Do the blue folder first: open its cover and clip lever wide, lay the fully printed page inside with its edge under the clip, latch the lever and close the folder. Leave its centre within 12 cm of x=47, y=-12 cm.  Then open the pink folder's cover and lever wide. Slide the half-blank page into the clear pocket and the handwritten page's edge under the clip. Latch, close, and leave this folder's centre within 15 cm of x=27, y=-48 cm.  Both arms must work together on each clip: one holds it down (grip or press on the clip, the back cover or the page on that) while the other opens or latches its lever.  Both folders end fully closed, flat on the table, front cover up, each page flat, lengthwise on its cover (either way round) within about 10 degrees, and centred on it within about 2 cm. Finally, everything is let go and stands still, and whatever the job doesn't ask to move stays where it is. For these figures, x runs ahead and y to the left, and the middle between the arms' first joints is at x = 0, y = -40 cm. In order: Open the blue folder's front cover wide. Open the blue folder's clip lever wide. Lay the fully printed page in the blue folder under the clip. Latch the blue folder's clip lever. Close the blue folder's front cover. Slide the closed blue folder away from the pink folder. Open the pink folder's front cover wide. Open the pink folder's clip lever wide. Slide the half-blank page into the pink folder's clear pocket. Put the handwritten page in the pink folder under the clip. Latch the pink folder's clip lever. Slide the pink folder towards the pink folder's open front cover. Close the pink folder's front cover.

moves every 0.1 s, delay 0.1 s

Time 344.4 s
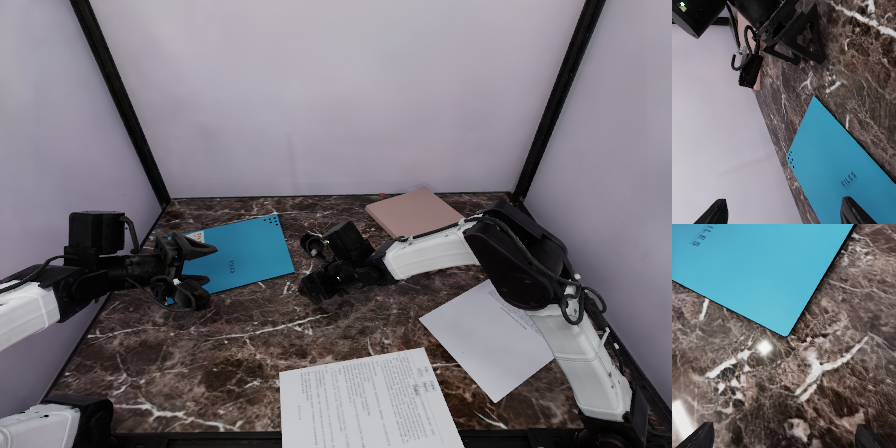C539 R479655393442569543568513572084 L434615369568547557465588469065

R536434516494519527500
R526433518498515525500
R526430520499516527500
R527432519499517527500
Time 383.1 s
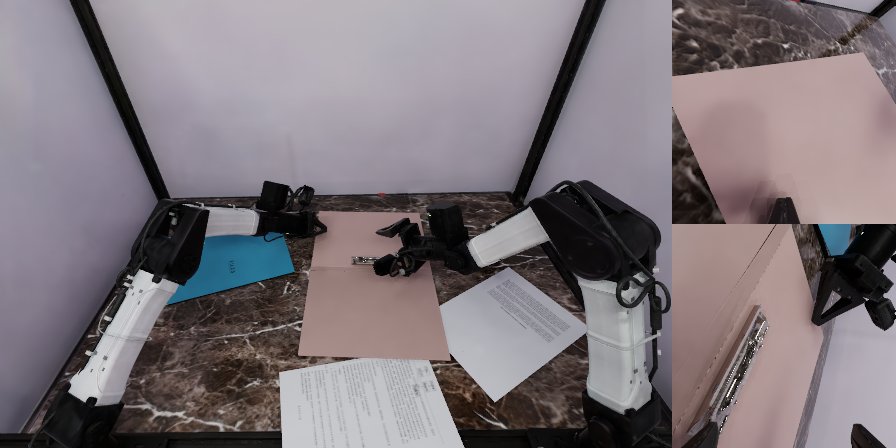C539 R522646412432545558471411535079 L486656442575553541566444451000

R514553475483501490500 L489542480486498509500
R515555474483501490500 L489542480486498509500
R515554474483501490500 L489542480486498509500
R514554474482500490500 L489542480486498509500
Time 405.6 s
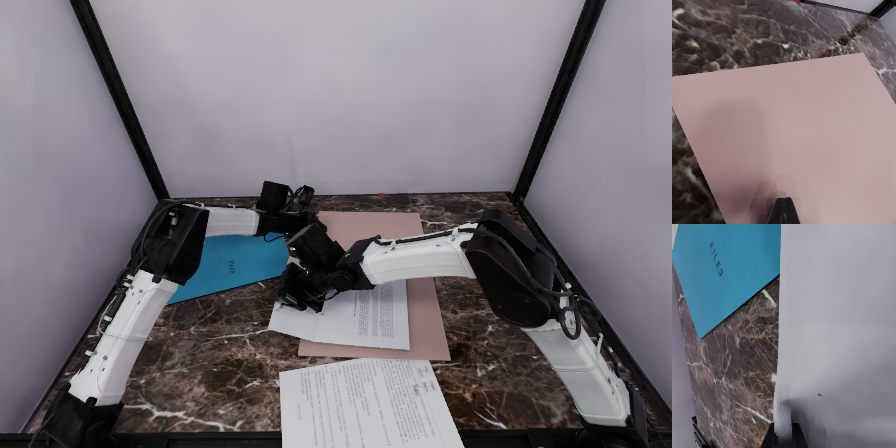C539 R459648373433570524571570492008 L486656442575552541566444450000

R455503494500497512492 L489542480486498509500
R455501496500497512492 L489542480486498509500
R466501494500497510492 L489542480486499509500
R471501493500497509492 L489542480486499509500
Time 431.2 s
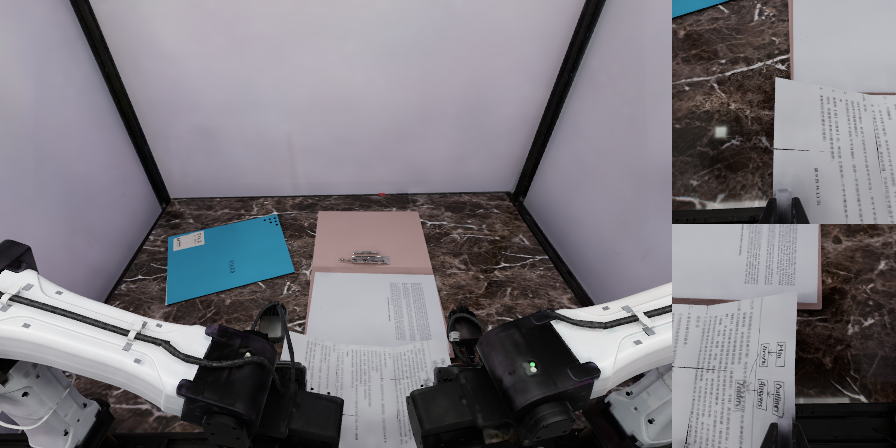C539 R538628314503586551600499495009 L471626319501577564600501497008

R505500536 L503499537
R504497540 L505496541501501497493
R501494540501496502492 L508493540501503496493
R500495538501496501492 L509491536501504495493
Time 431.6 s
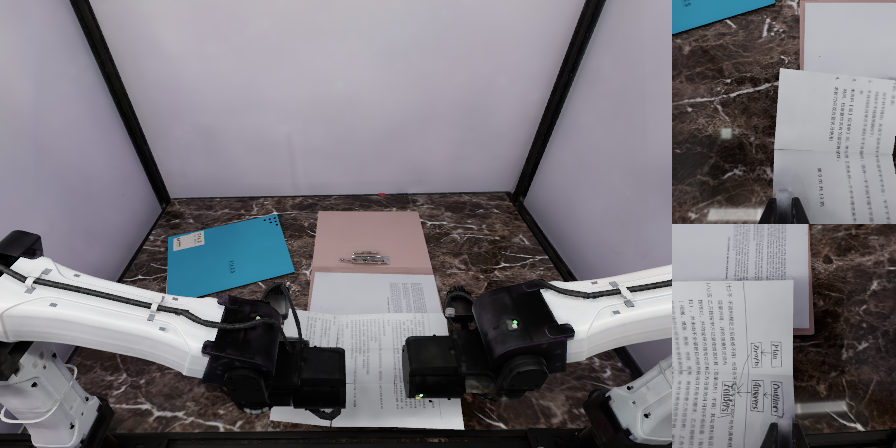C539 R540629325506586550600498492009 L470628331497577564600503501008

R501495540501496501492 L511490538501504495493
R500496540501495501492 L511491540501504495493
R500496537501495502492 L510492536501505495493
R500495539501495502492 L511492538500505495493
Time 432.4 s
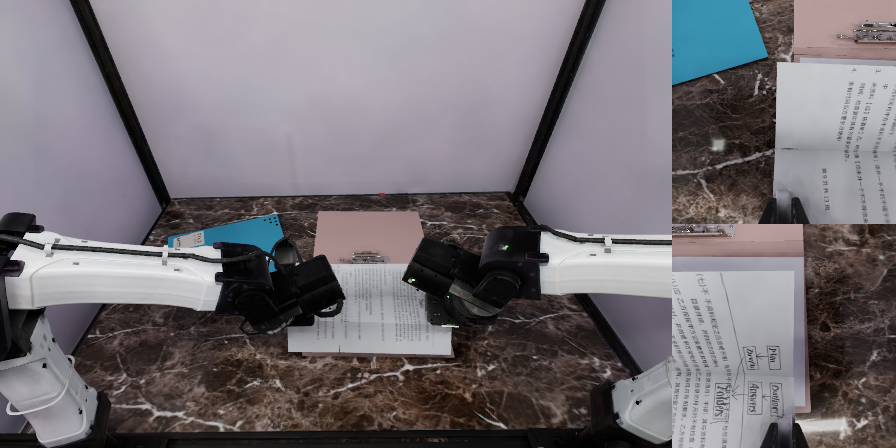C539 R544628351506586550600498492009 L472626356501575566600499500008

R499497543501496500492 L515496541499504496493
R499497547501497500492 L515498544499504496493
R498497547502496500492 L515498545500504496493
R498497549502496500492 L515498547500504495493
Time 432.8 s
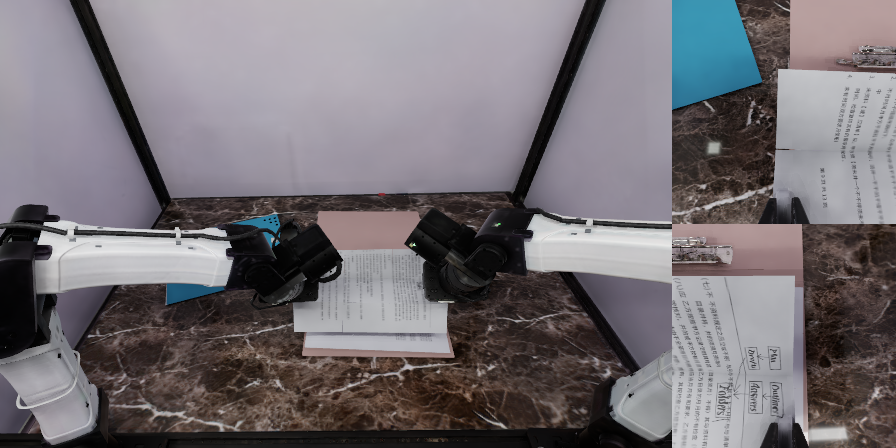C539 R545629363506587550600498492009 L473627369502576565600498500008

R499497550502497501492 L516497548501504494493
R499497551502497501492 L516497549501504494493
R499496552503497501492 L517496549501504494493
R497495539503497501492 L515495537501504494493
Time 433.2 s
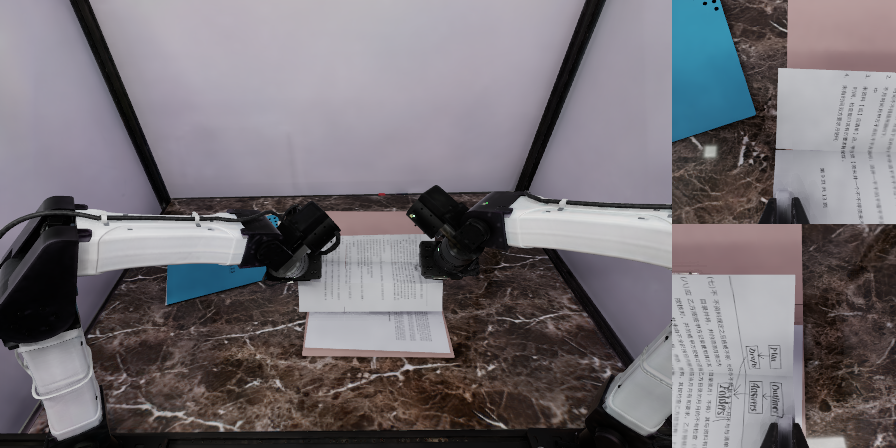C539 R547631377506587549600497493009 L474629383503576565600496500008

R498495539503498501492 L516495537501504494493
R498495541503498501492 L515495539501504494493
R499496550503499502492 L517494548502503493493
R499498554503499502492 L517496552502503492493
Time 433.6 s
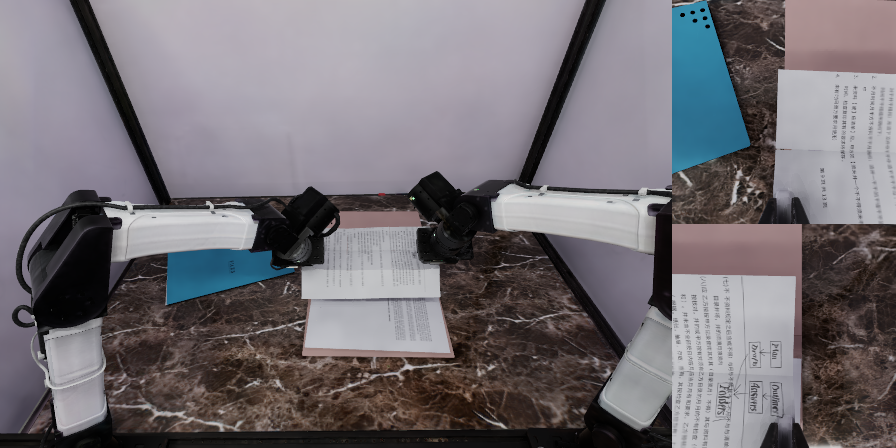C539 R548632388506587549600497494009 L476631394504576565600496499008

R499499553503498502492 L517497552502503492493
R499498551504498502492 L517497550503503492493
R500498552504498502492 L517496550503503492493
R500499552504498502492 L517496550503504492493
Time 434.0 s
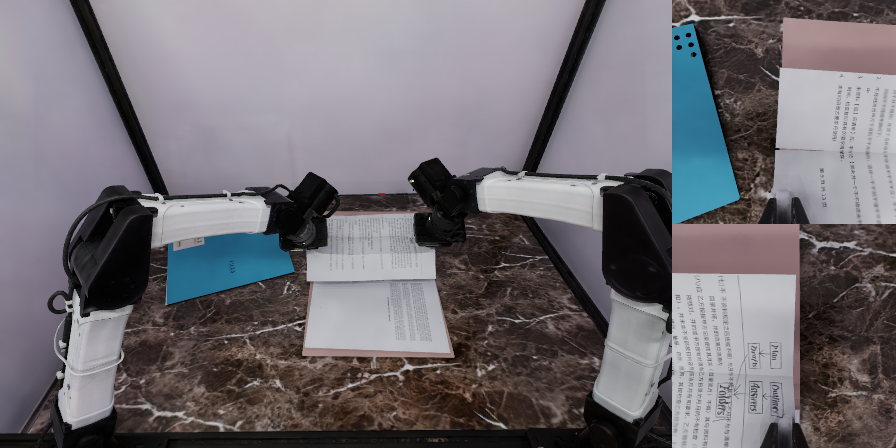C539 R550634403506587548600497494009 L477634408505576564600494500008

R500499551504499502492 L516495549503504492493
R500500550504499502492 L516497549503504492493
R500501550503498502492 L515499548503504493493
R499499541503498502492 L514498538502504493493
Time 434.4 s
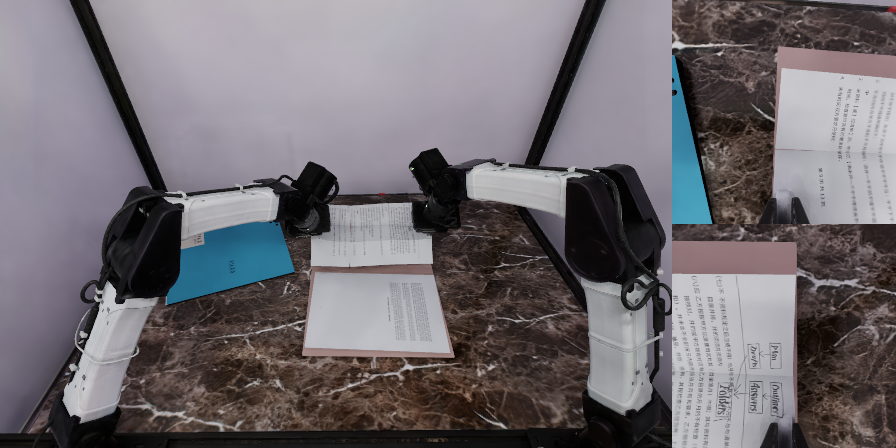C539 R551637418506587549600497494009 L479636423507575566600491501008

R500504538502498502492 L513503536502504494493
R500509536 L513506534501504494493
R501513535 L513509535502504494493
R502517534 L511514532501504494493
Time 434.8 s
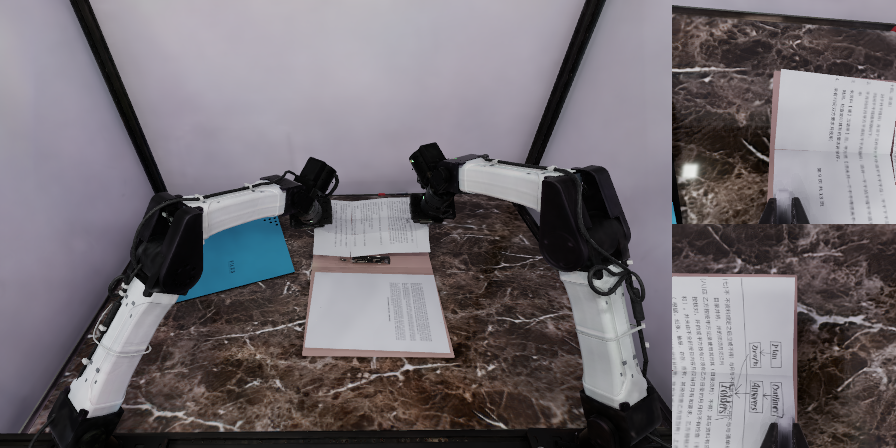C539 R552640429505587550600498494009 L480640434508574567599489501008

R502518524 L508516524501504495493
R500516522503499501492 L508514520501504494493
R499507517504499501492 L507504515502503494493
R499505516505500502492 L507500514504502494493
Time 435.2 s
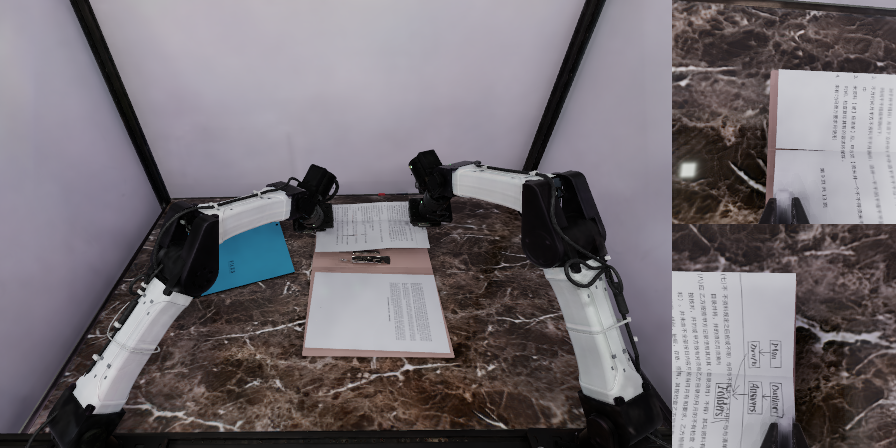C539 R554649434505588547600497496009 L481649439509577564599489499008

R500503515505501502492 L507498514505502493493
R501504514506501502492 L508499514506502493493
R501505512505501502492 L507501512505502494493
R500508509504500501492 L507504509503502495493
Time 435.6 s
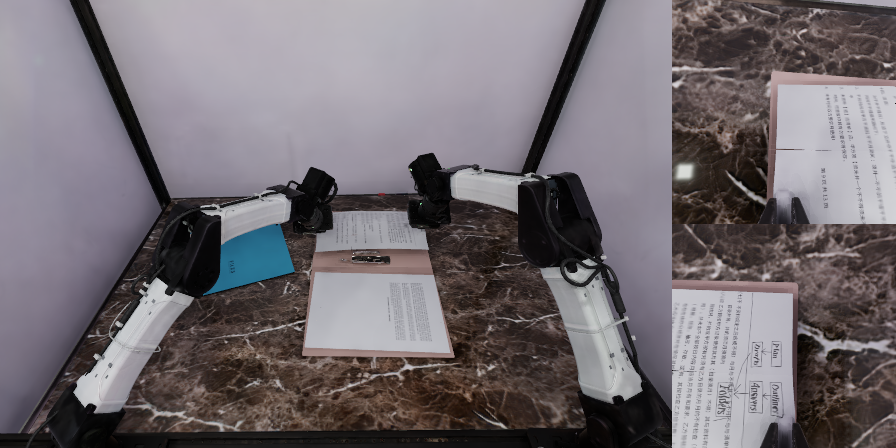C539 R554651436504587549600498496009 L480651440510576565599488499008

R501510507 L507504508503502495493
R501511506 L507506508503502495493
R502512506 L507507507503502495493
R502512506 L507507507503502495493
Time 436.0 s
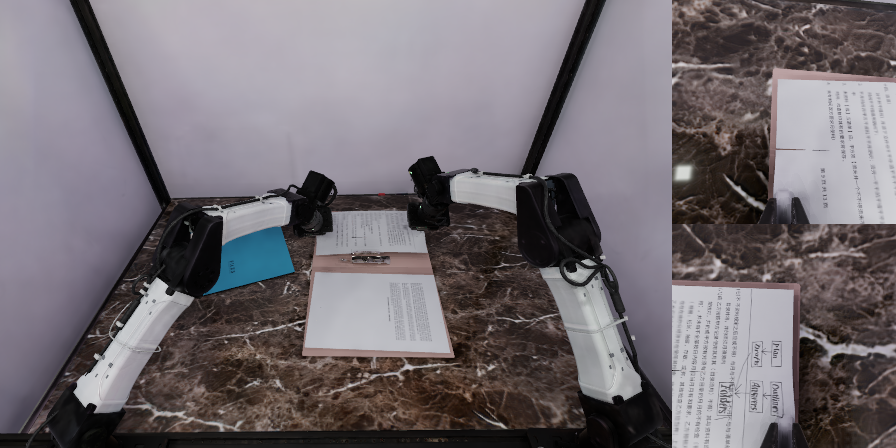C539 R554653437504587550600498496009 L480653441510575565599487499008

R502511506 L506506507503502496493
R502508505 L506503507502502496493
R502506505 L506501507502502496493
R502504505 L506500507502502496493
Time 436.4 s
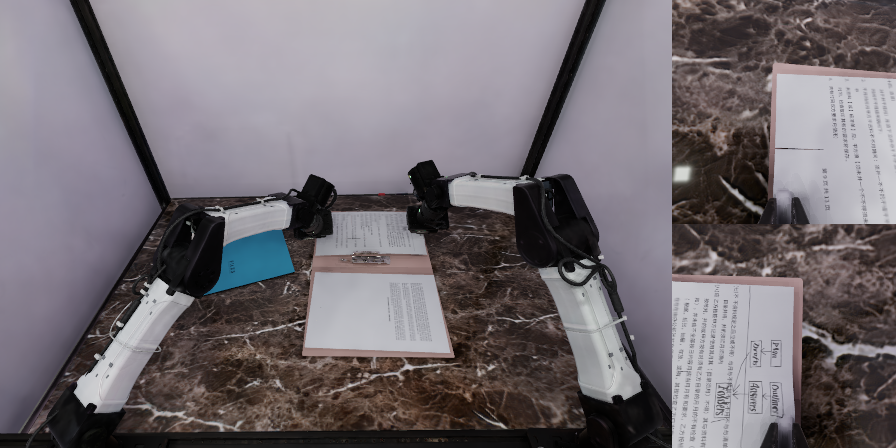C539 R553655437503587550600498496009 L480655441510575565599487499008

R503503505 L506498507502502496493
R503503505 L506497507502502495493
R503503505 L506496506502502496493
R503503504 L506495505502502496493
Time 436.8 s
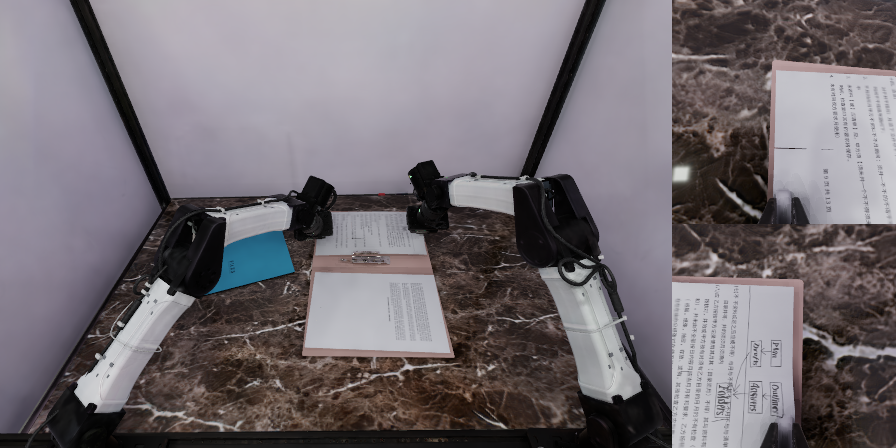C539 R553656437503586550600498496009 L481656441511575565599486499008

R502502503 L505495503502502497493
L504496502
L503498500
R498498501 L502499499
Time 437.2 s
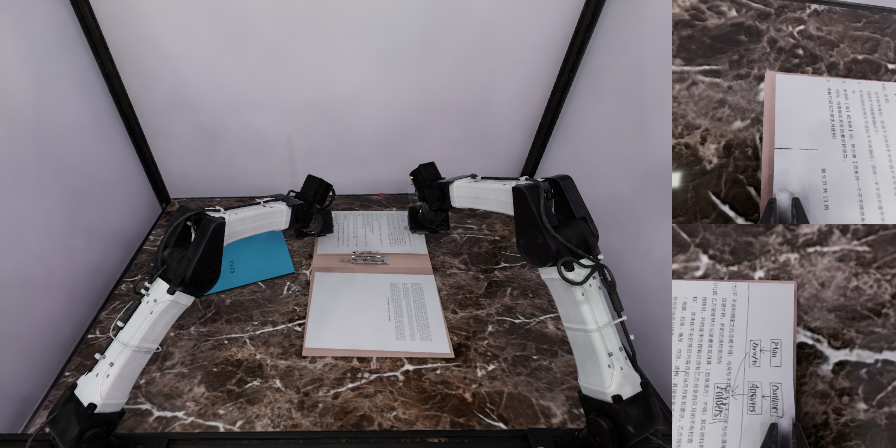C539 R554657438504586551600499496009 L482655443514573567599483497008

R498498500
R498498500
R498499500
R498499500
R499498500
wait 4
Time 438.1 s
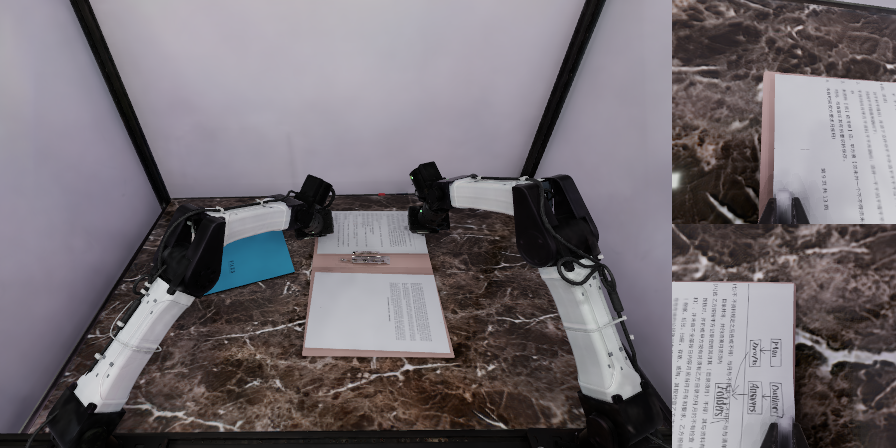C539 R555657438504586551600498495009 L482656443515573567599483497008

hold
R499498498 L498498498
R499498496 L498498496
R499498494 L498497494
R499496492 L497494492
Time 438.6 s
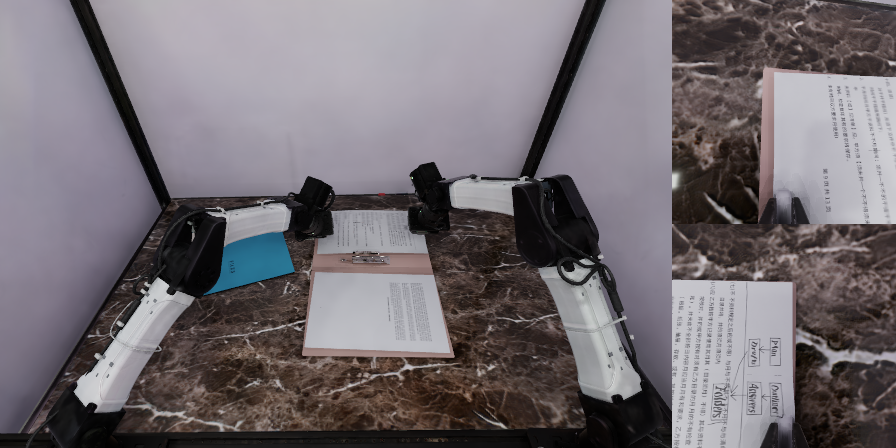C539 R555657438504586551600499495009 L482657442515573567598482497008

R499494491 L496494490
R499493489 L495494489
R499493487 L495495488498499502493
R500493485 L495495488498499502493
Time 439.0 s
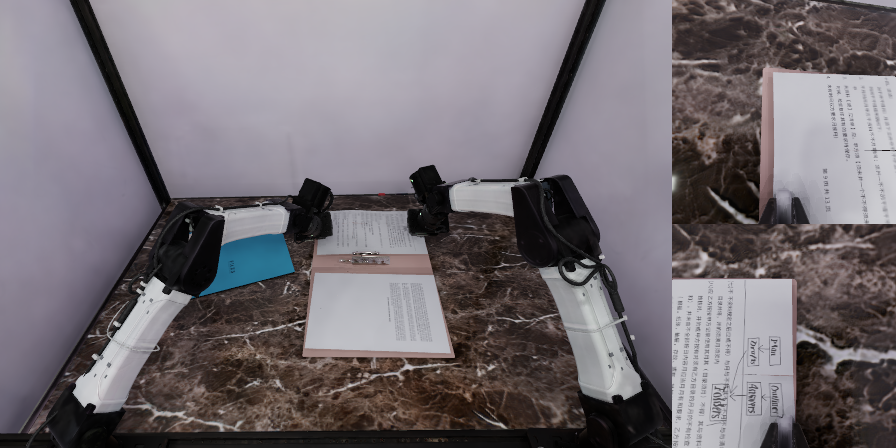C539 R554658438503585553600499496009 L481656441516572568598482496008

R500493484 L496495488498499502493
R500494483 L496496487498499502493
R501494486497501499492 L497496489498499502493
R501494488497501500492 L497495490498498502493
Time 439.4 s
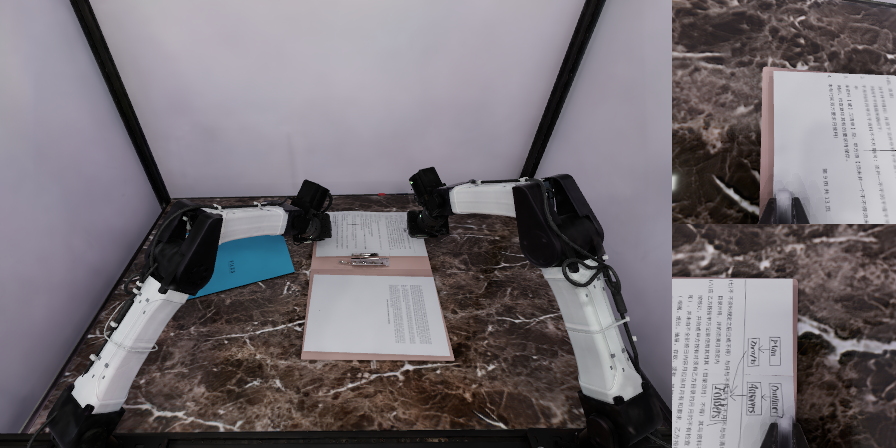C539 R553658436503585553600499496009 L481656440516572568598482496008

R502494489497502500492 L497495492498498502493
R502494489497502500492 L497495493498498502493
R502494489497502500492 L497495493498498502493
R502494489497502500492 L497495492498499502493
R502494490497501500492 L497495493498499502493
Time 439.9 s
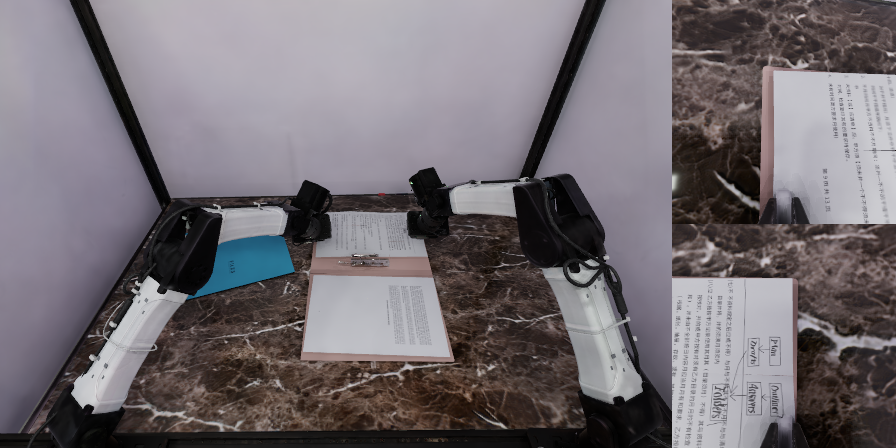C539 R553658435503585553600499496009 L481656439516572567598482496008

R502494493 L497496495
R501495497 L497496499
R501495500 L497496502
R501495503 L497496503
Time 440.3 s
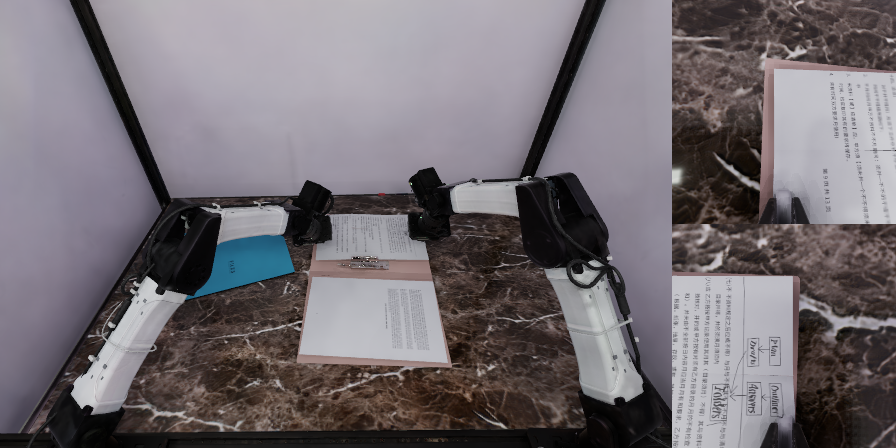C539 R554658432504587550600498496009 L481656437515574565599484496008

R500496504 L497496504
R499496504 L498496504
R499496504 L499496504
R499497504 L500496503
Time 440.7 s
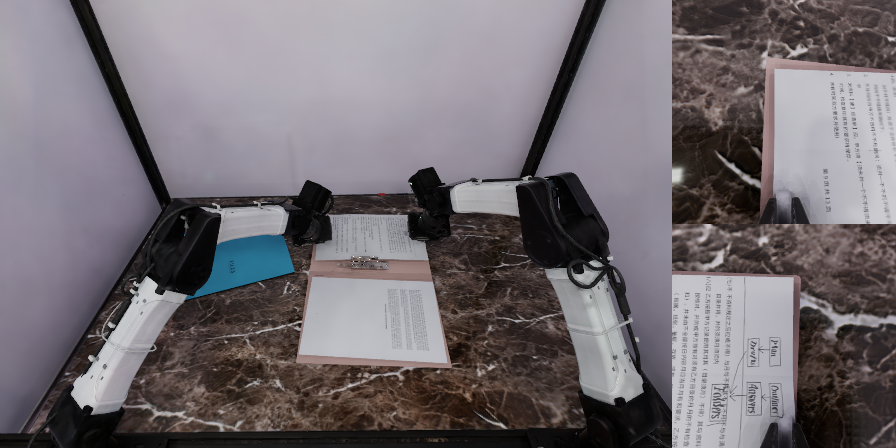C539 R553657432504587549600498496009 L481656436515574565599484496008

R499497504 L500496503
R499497504 L501496502
R499497504 L501496502
R499497503 L501496502
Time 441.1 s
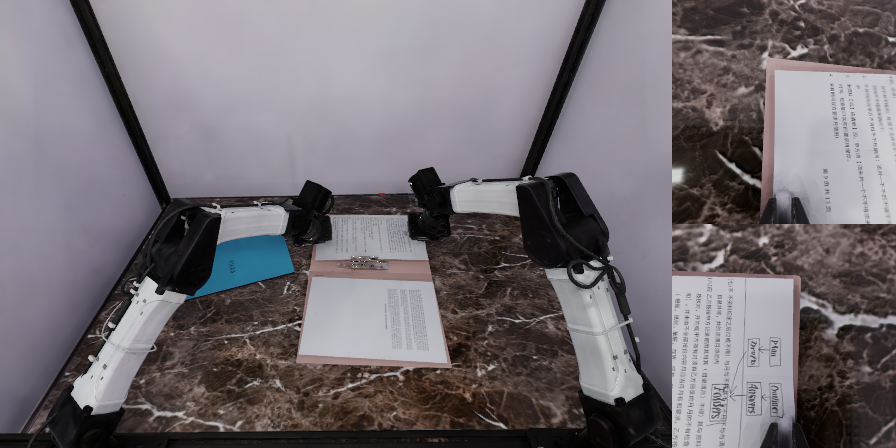C539 R553657432504587549600498496009 L481656436514574565599484497008

R499497503 L501496502
R499497503 L501497502
R499498502 L502497502
R500498502 L502497502
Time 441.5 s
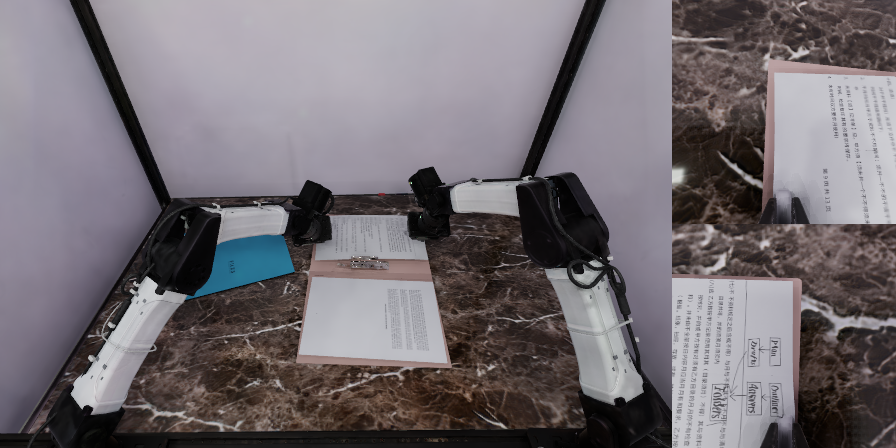C539 R553657432503587550600499496009 L480656437514574566599484497008

R500498502 L502497501
R500498501 L502498501
R500498501 L502499501
R500498501 L502499501
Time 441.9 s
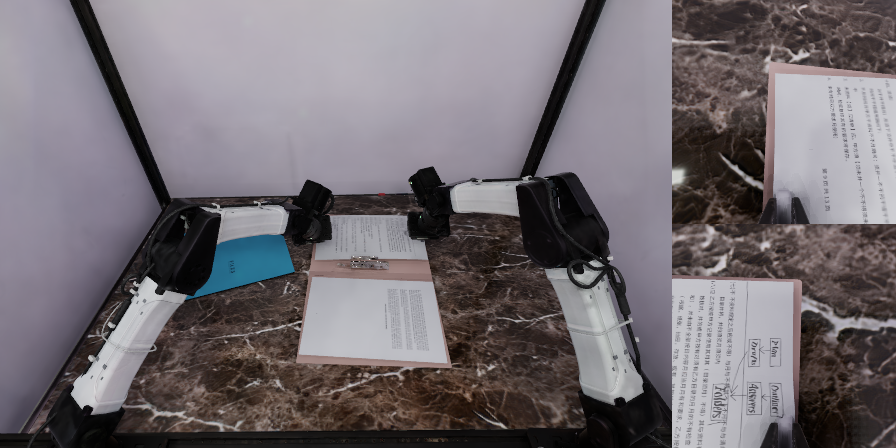C539 R553657432503586550600499496009 L480656437513574566599485497008

L502499501
L502499500
L502499500
L502499500
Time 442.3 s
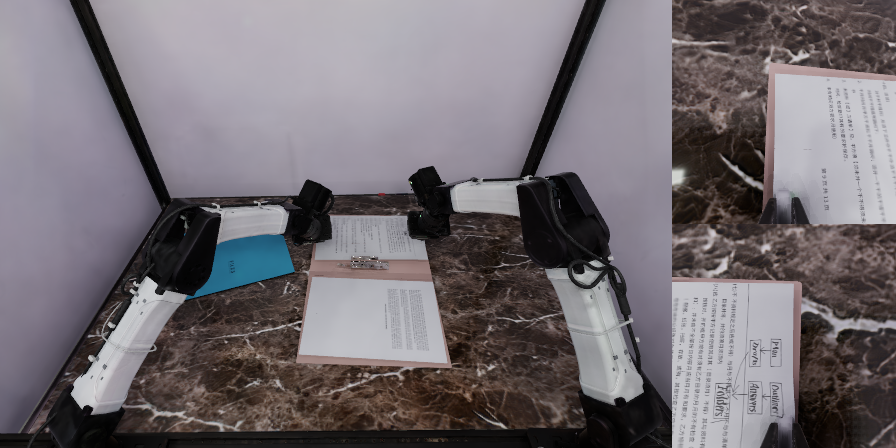C539 R553657432503586550600499496009 L480656437513574566599485497008

R500499501 L502498500
R500498501 L502497500
R500497501 L502496500
R500496501 L502495500
R500496499 L502496499
R499496498 L501497498
R499497496500501500492 L501498496
R499499494 L501499495
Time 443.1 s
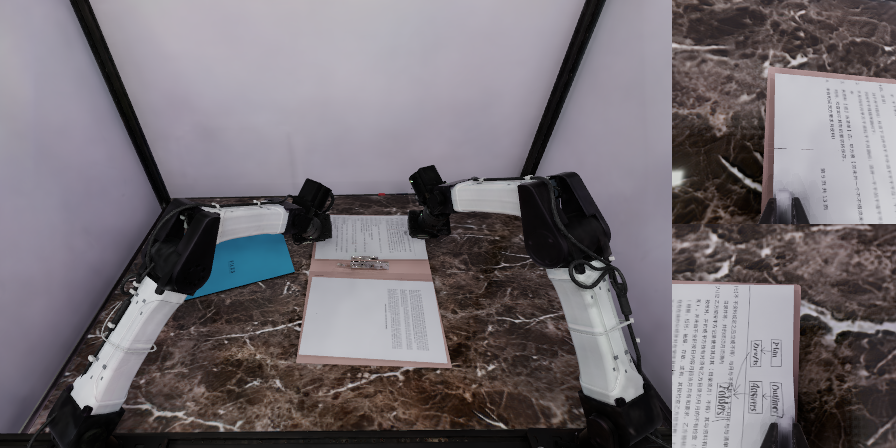C539 R553655433503586551600499495009 L481655437514573567599484497008

R499502492 L501501494
R499505490 L500504493499502500493
R499507489498502499492 L499508492
R499507489 L499510492
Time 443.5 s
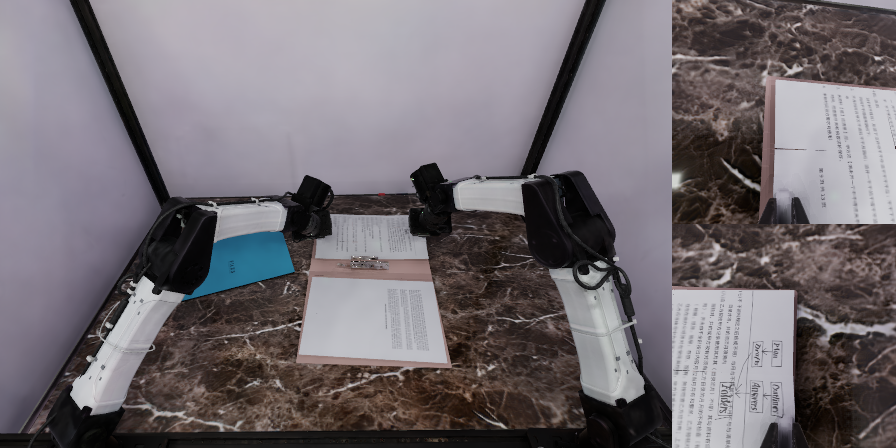C539 R554654432503585552600499495009 L481652437514572567599483497008

R499507491 L500509494
R499507492 L500509494
R498507493 L499509495
R498507493 L499509494
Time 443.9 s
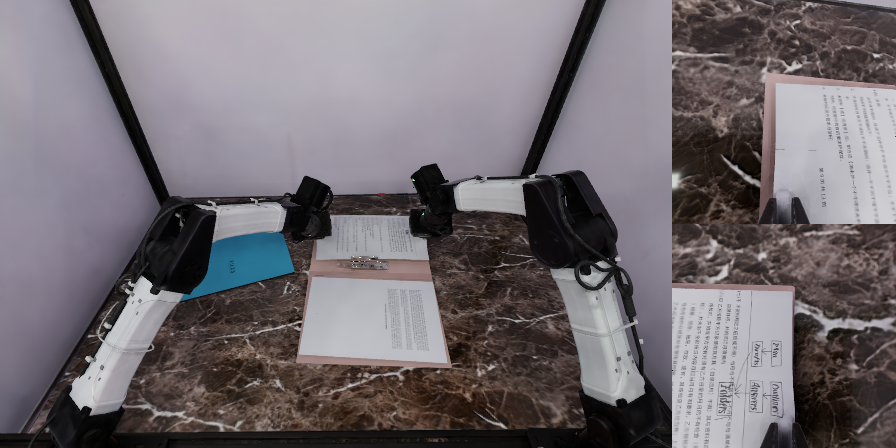C539 R554654432503585552600499494009 L481652437515572567598483496008

R499507492 L499508496
R499506493 L499506497
R500504496 L499503498
L499502499
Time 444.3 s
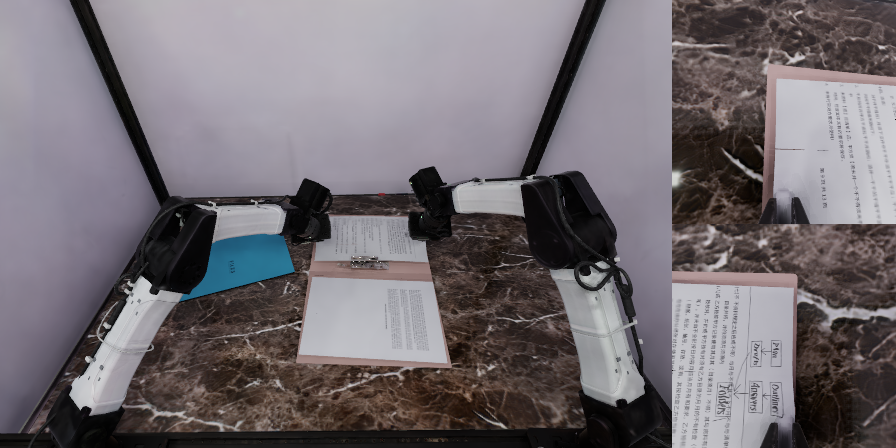C539 R553655430504586551600499494009 L480654436515573566598483496008

hold
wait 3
R501500498 L500500498
R501500496 L499500497
R500501494 L499500495
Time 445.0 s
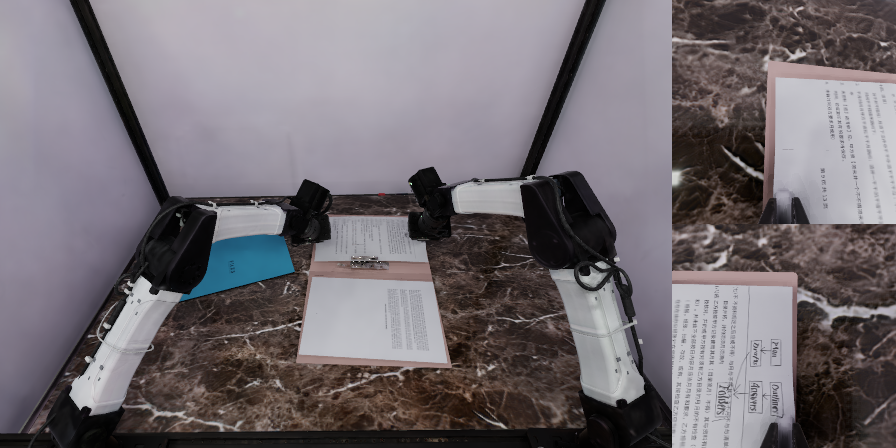C539 R553655430504586551600499493009 L480654435515573566598483496008

R500501493 L498501494
R501500493 L499501493
R501500494 L499502493
R502500496 L500502496
